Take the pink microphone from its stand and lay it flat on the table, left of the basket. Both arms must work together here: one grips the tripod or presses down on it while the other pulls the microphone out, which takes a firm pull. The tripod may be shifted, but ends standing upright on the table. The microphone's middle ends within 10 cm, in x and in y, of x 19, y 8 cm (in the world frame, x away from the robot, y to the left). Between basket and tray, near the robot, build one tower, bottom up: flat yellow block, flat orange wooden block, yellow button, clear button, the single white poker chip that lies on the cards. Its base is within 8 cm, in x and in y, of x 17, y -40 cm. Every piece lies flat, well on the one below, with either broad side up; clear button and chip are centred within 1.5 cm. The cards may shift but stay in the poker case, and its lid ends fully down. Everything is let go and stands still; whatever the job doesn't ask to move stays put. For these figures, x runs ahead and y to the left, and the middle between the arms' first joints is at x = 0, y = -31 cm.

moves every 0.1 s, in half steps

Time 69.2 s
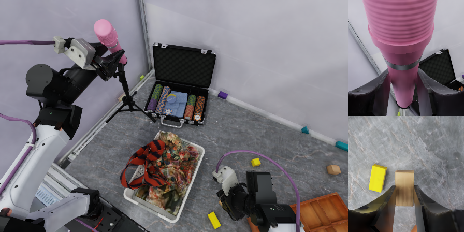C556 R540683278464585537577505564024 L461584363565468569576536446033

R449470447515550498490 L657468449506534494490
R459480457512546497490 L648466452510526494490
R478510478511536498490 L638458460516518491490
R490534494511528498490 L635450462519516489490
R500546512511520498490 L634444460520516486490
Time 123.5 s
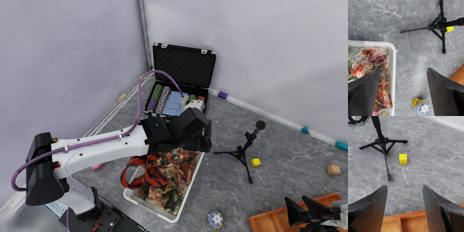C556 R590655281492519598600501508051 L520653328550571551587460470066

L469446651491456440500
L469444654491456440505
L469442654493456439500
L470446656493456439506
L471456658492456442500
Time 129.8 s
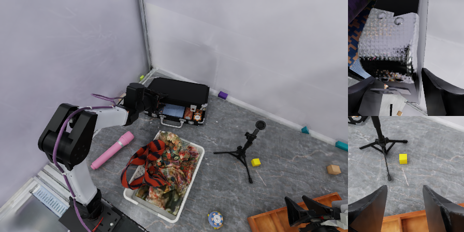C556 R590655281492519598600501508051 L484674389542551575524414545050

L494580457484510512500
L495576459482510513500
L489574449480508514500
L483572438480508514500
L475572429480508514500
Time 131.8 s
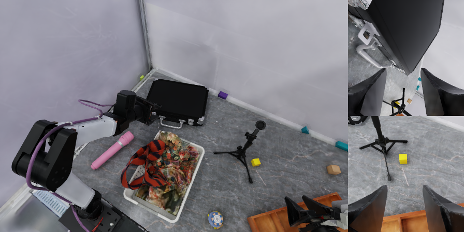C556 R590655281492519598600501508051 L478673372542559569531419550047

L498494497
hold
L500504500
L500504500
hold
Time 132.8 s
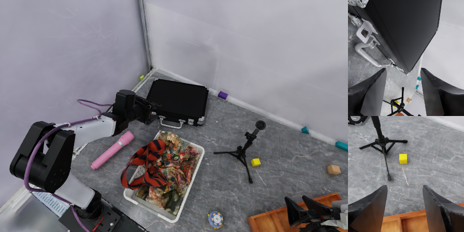C556 R590655281492519598600501508051 L478672372543559569531419550047

hold
hold
hold
hold
hold
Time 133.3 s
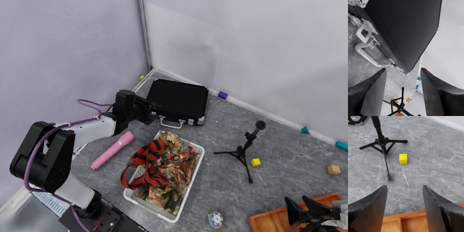C556 R590655281492519598600501508051 L478672372543559569531419550047

done
